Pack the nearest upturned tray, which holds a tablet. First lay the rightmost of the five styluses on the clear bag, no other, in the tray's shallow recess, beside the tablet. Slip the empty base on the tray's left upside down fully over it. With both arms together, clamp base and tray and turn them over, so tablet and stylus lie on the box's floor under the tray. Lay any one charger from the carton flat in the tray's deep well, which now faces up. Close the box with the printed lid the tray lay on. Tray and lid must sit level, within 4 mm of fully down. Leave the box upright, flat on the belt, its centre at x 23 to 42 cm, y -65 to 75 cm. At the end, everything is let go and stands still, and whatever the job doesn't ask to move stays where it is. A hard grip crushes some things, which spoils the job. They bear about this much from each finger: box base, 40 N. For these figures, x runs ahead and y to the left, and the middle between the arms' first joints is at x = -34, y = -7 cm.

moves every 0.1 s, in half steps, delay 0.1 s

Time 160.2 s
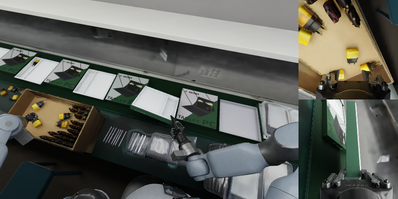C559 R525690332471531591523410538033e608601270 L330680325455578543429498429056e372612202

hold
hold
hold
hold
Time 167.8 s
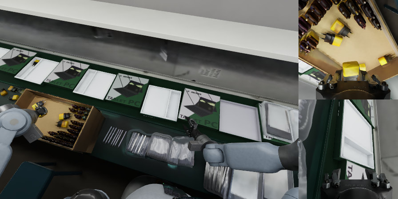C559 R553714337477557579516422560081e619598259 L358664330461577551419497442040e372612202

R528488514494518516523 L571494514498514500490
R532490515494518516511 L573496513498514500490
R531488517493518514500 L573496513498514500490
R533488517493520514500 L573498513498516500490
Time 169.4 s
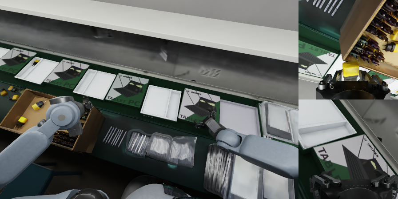C559 R578709347492568573575455549103e631599241 L414664340481580557403493477040e367614231

R539488516494520516500 L571514514499516502490
R539486517495520514500 L569514514498516500490
R539486517495520514500 L567518513498514500490
R537486516495520514500 L567522515498516500490
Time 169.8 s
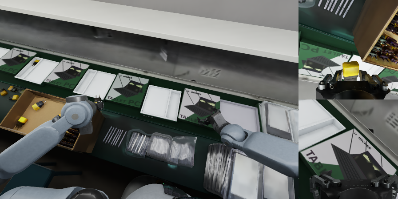C559 R585708349495571570585467540103e633599238 L427667343486580558401492487040e368615242

R539486517495520514500 L567526513498516500490
R537486516495520514500 L563526514499514502490
R541486517495522514500 L565528515497516503490
R539486516495520514500 L563528514496514501490
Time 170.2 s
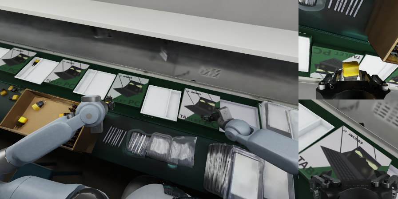C559 R592706351497574567593478528103e633600237 L441672346492581558400491499040e370617254

R539486516495520512500 L561528514498512500490
R541488517495522512500 L563528516498512500490
R537486518496522511500 L561528514497512503490
R537488516497522513500 L561526516497510503490e530492565
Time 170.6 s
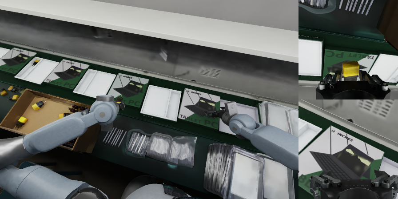C559 R599704354500577564598488515103e634600236 L454677349496582558401490508040e375618267

R538490514495522514500 L565526515496510501490e532486566
R540490513495522512500 L560516521500510500490
R541490515496522511500 L562518520500508500490
R539492516495522512500 L566524517499508502490
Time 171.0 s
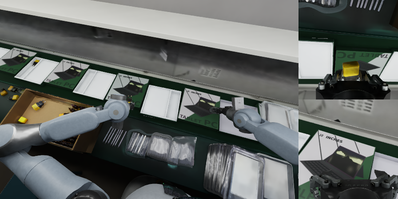C559 R605703356502579561600498500103e634600236 L467682352500582557401490514040e382617280

R536492514495520512500 L563524516497506503490
R521492511499512506500 L559524517496504501490e549484560
R509498504 L563522516496506501490e553480557
L560516519499506502490
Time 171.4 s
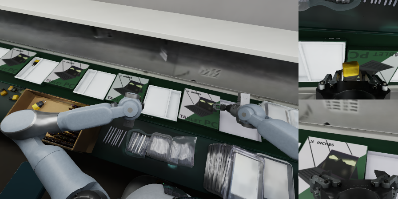C559 R610702358503581559600503491103e634600237 L480687354502584554402490519040e391617292

Re495486505 L564516518
Re493484506 L564522518496502501490
R500496502 L563522516e563476549
L562520518497502503490e566468546
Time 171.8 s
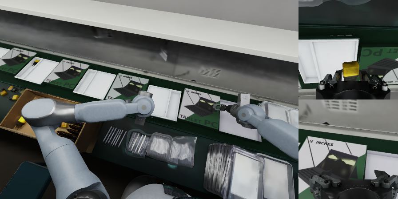C559 R610702358503581559600503490103e633599237 L493691357503585552403490522040e403616302

L565514522
L562514520498500500490
L559520517
L564522518496500501490e573474532
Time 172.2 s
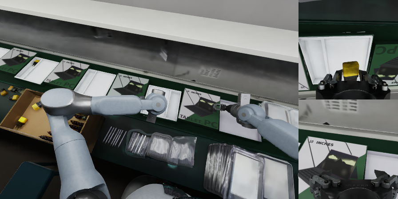C559 R610702358503581559600503490103e633599237 L506694360503586551403489523040e417612310

L564522518e575468530
Re494488508 L559516525500500502490
Re494486508 L560524521499500502490
L559528517
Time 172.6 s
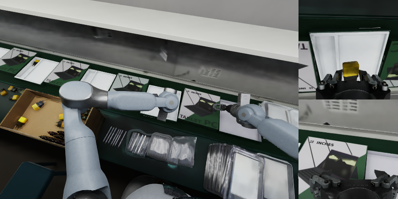C559 R610702358503581559600503491103e633598238 L520699362502587549404489524040e431610316

L558534517496500501490e570492516
L553538516e569490512
L546530520500500502490
L528518516
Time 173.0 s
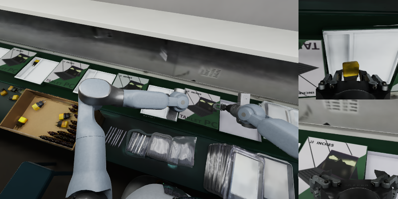C559 R610702358503581559600503491103e632597238 L531706364502588547404489525040e443611318

L519524510
L512530507
L513532503498500500490
L509524504e521500501
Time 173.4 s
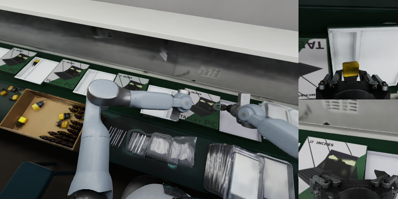C559 R610702358503581559600503490103e632597238 L534711365502589546404489525040e448613319

L510518506e519496502
Re495490505 L508512506
Re495488505 L508510506
L505514505
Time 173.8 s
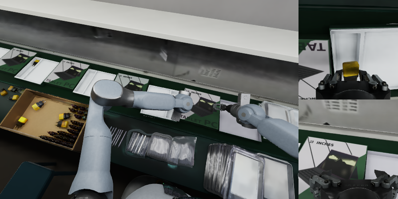C559 R610702358503581559600503491103e632596238 L536714366502589546404489525040e451614319

L505514503
L505512503
L505506503
L503502503
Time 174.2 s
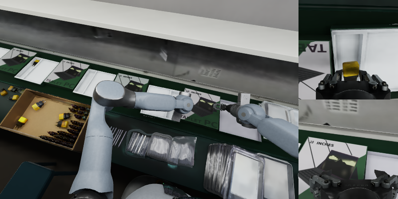C559 R610702358503581559600503491103e632596239 L537716366502589546404489525040e452615319

hold
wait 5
L500528498
L501558494498500500490
L498566490
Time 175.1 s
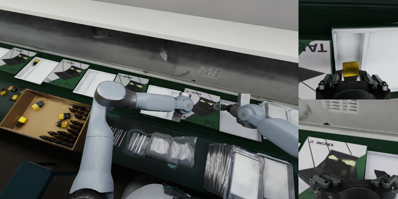C559 R610702358503581559600503490103e632595239 L537722366502589546404489525040e454617319

L498548499
L499528502
L498522500
L500512500
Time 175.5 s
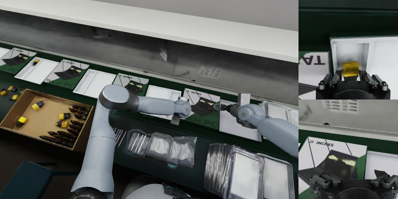C559 R610702358503581559600503490103e632595239 L537729365502589546404489525040e455621319

L500506500
L500502500500500500514
L500502500500500500507
L500500500500500500505
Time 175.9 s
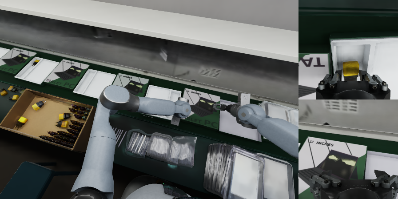C559 R610702358503581559600503490103e632595239 L537730365502589546404489525047e456622319

hold
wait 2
L500488500
L500474500
L500448500
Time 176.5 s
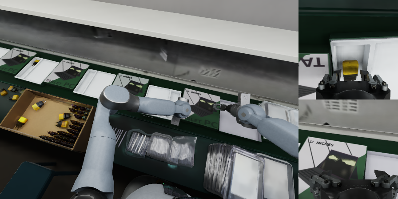C559 R610702358503581559600503490103e632595239 L537728365502589545404489525047e455620319

L500432502
L512428505501500498540
Re495492505 L520434508503502495540
Re495490505 L539452516504502493540
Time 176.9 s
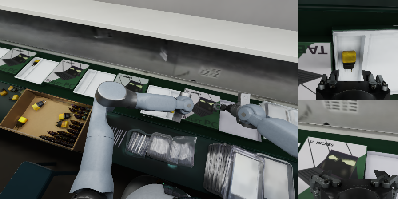C559 R610702358503581559599503490103e631595239 L539715366503589546404490525075e454616319

L552468521506502490528
R497518507499510504500 L561482525507504486516
R494534516498520509500 L560488529506504484507
R492546516498522509500 L558500527505502485500
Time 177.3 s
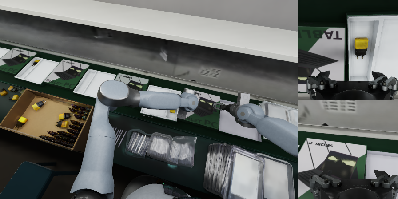C559 R609705359505581558598506484103e630596242 L550711370512586550404498528102e457615319

R498546517500520508500 L562502526503502485500
R502530508501512504500 L535502516502502491500
R501526506500508502500 L526508516503500493500
R499526506500508502500 L532514515502502491500
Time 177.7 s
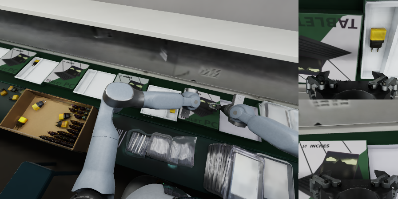C559 R609711362507581558596510474103e628601247 L559712374520584551404505529102e461618319

R497532505499508502500 L534516513500502492500
R500518502 L517508510
R503512503 L510510508499500496500
R503514503 L510516506
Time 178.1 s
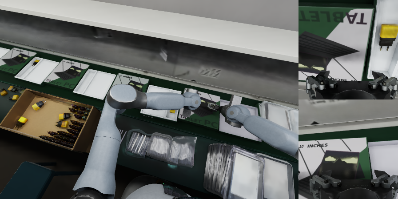C559 R608715362508581557595511470103e628603249 L565714376524583551405509530102e464621319

R500518502500502502500 L507520504
R500514500 L507516503501500498500
R500512500 L505514503
R500512502 L502514501
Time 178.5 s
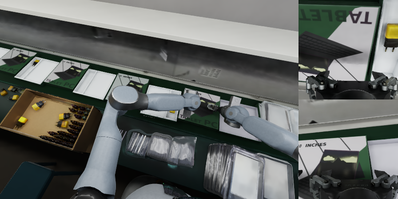C559 R608718363508581558595512470103e627605250 L566718377526582551405510531102e465623319

R500512502 L503514503
R500510502 L505510503
R500506500 L500506502
hold
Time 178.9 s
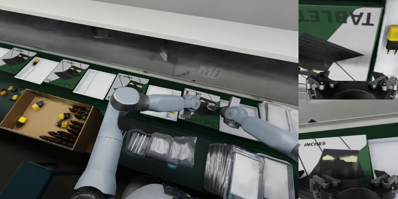C559 R608720363508581558595512470103e627606251 L567720377525582551405510530102e466625318

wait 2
R502516501 L498514500500500498500
R503532503 L496528501
R502534500 L492532500
R501526498 L496524501
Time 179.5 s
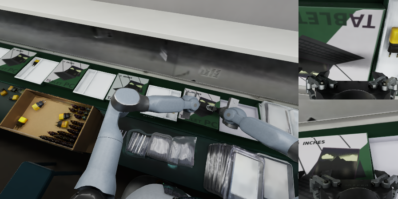C559 R608724363508581557595512470103e626607252 L566724377526582551405511531102e466626318

R500514502 L502514501
R498512500 L504510499
R495506503 L506504499
R488504503 L511502495
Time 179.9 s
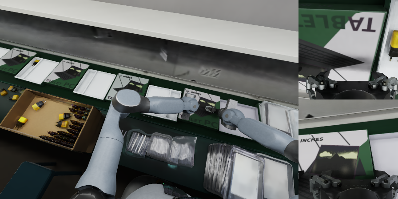C559 R608726363508581558595512470103e626609253 L567726377526582551405511530102e467628318

R487500505 L515500494
R481500507 L517500492
R481498509500496502500 L516498488500496498500
R482496510500490502500 L515496484499492496500e518492498
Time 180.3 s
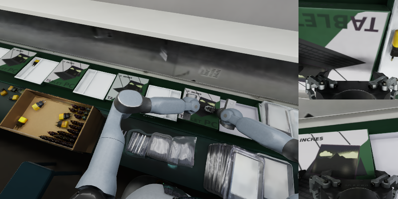C559 R608727364509581557595511469104e625609254 L567726377524582552405510528103e469628318

R486494510500490502500 L516494482497494497500e516490498
R486492510502492501500 L518492481498498499500
R481488509502494501500 L515490484
R479488507 L514486489
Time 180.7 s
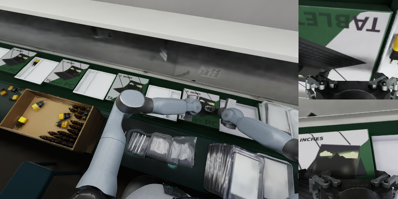C559 R608726365507581558596510473104e625608254 L567726376521582553403510523103e470627317

R479476505 L514472490
R478466503 L514462490
R481452505 L517448492
R481444505 L516442490
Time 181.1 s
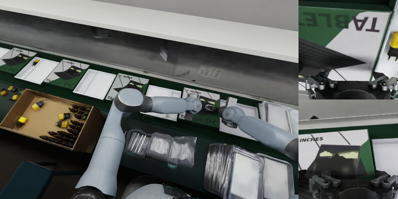C559 R607721365507581558596510474104e625606252 L566721376521582553403510523103e469624318

R481446505 L518444490
R482452504 L518450490
R482474502 L518470488
R480486503 L516484490
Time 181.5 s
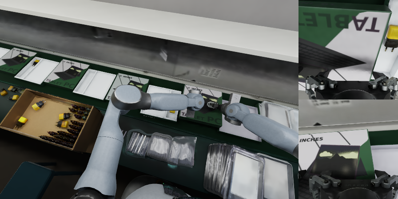C559 R607713365507581558596510474104e626602250 L566713377521582553403510523103e467620318

R480496501 L516494488
R480496503 L516494488
R480496503 L516492488
R480496503 L516492488
R480496503 L516494488
R480496503 L516492488
R474494504 L508490490
R466490506 L502488491
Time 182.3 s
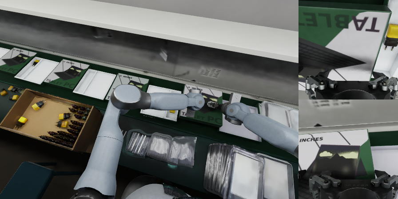C559 R607713365507581558596510473104e626602251 L566713376521582553403510523103e466619319

R451490510 L487486497
R439488512499496504500 L475484498
R423490514499496506500 L459486501498502500500
R417492514 L453486501
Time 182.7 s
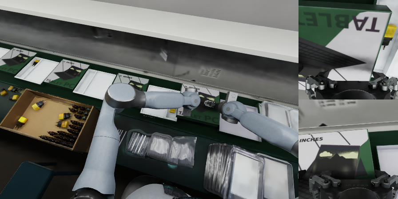C559 R599711367506582557596511473104e624601253 L558712378521582553403510523103e459618319

R413494514 L449488502
R413496513499496504500 L449488502498504500500
R414496512499496504500 L451490499
R415494514499498504500 L451488501
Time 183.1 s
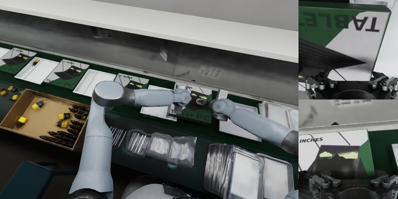C559 R586711369505582557596512473104e619602259 L545710380520583552403509523103e449615319

R413496513499498506500 L449490502498504500500
R415496514499496506500 L451490501
R417496515 L453488503
R415494516e474522529 L451490501498502500500
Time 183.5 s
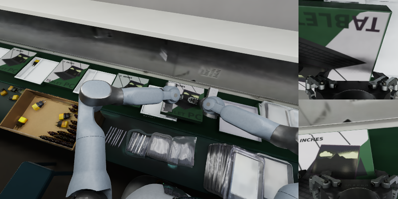C559 R571711372504583556595514474104e614604266 L530710383518584551403507523103e437612317

R415494516499498504500e475528526 L451490501
R417496514499498506500 L453490501
R415496514499498506500 L451492501498504499500
R417498514 L453492501
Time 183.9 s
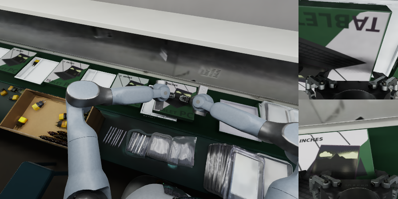C559 R559711374502583555595515473104e609607270 L518709385517585551403506522103e429611315

R443496511 L479492499
R448496508e488528511 L485494497500504500500
R449498510e488534511 L485494495
R438500507499496506500 L475494500
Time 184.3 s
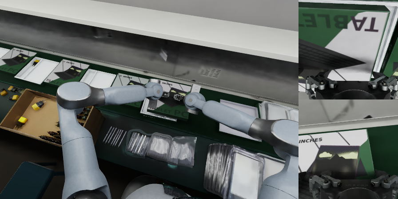C559 R551711376502583555595515473104e605610274 L510709387516585551403504523103e422610313

R456498504499496504500 L493494496
R466498504 L501496494
R464500504e491524506 L501498494498504499500
R460502503e491528506 L497500495
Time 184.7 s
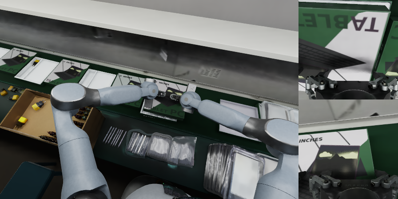C559 R546711377502583555595516473104e602613275 L505710387515585550403504523103e419610311

R464502502 L501496498
R464500502 L501496498
R466498504 L503496497
R466498504501498504500 L503496497
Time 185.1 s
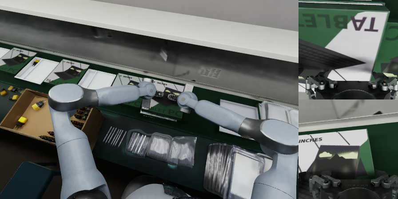C559 R543713377501584555595516473104e601617276 L502710388515585550403504523103e417610311

R470498503e493514504 L505496495
R473498500e496512501 L511494493
R477498499 L515494492
R482496500 L519494491
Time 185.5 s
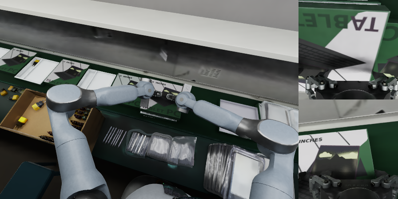C559 R541713378501584555595517473104e600619277 L500711388515585550403504523103e416610310

R482494500 L519494491
R482494500 L519494491
R482494500 L519494491
R482494500 L519494491
R482496500 L519494491
R481506498499496504500 L519504491498502499500
R483516498497498507500 L521512493496504501500
R483524498497498507500 L520522491
R482526500 L519526491
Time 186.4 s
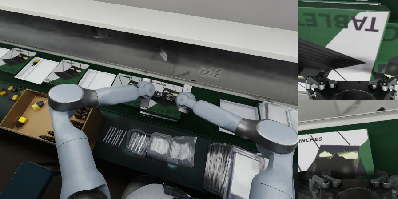C559 R541716378500584554594518472104e600620277 L501713388514586549403502523104e417611311

R480518494 L517520484
R476508485 L513510478
R476506487508498500500 L514506480505502495500
R477510491514498499500 L514510482511504493500
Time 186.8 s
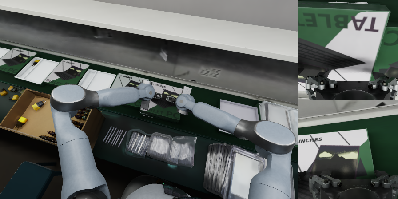C559 R541719377500583556594518472104e600622277 L500716388514585551403503522104e417612311

R473512490506496501500 L510512481505504497500
R469504497 L505506486
R472502505500496500500 L507508494498504492500
R474506502499496496500 L509518494497504488500
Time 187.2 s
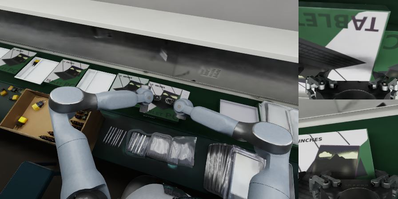C559 R540721376501581558595518473104e599623277 L499718387516583554403504524104e415614310

R477512499499496494500e471494517 L512526491495502489500
R477510499499498494500e473494517 L513522493496502491500
R480502503 L515512494498502492500
R484496502 L509504496
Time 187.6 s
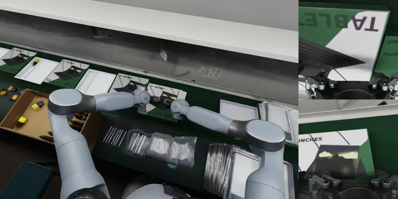C559 R539724376506582557595512473104e596623279 L498723387520583552403509523104e413616309

R493496497 L507498494
R495496497 L503496497
R503496497 L500496498
R509496496 L494496499
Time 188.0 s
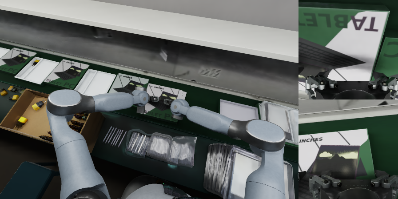C559 R539724376504582557596513474104e596623279 L498723387522583552403510524104e412616309

R507498496 L494496501
R506500499 L496498501
hold
hold
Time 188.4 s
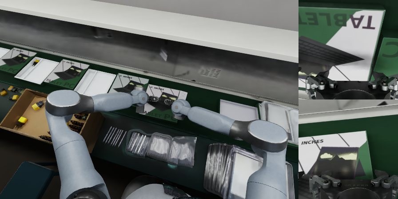C559 R539724375504582557596514474104e598622278 L497723387522583551404511524103e411616308

hold
R502488500 L498486500
R502474500 L498474499
R505456495 L495456497
R506444490 L494444493
R506440484 L492438492
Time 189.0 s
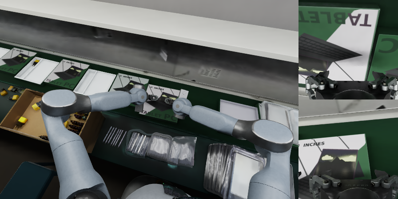C559 R541716374504582557596513474104e600618277 L495716386522583551403510524103e408613306

R504440481 L489440488
R507444476 L484442485
R509444475 L482444484
R510446471 L481446482
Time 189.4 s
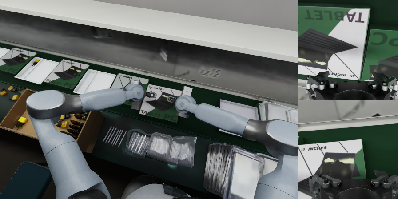C559 R542705370504582557596513474104e605612274 L491705384522583551403510524103e403609302

R510446471e529484477 L481446482
R504468481e519498485 L489466488
R499490494 L499486496
R497502497
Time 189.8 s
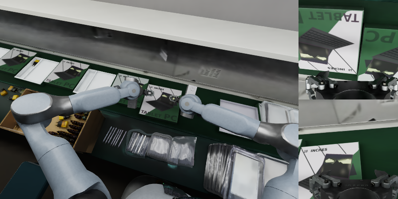C559 R544698367504582557596514474104e609610271 L489698381522583552404511524103e398606298

hold
hold
hold
hold
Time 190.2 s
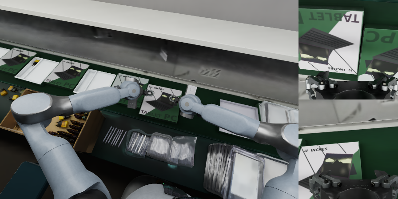C559 R544698367504582557596514474104e609610271 L489698381522583552404511524103e398606298

hold
hold
hold
hold
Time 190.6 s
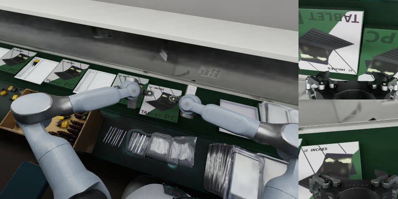C559 R544698366504582557596514474104e609610271 L489698381522583552404511524103e398606298

hold
hold
hold
hold
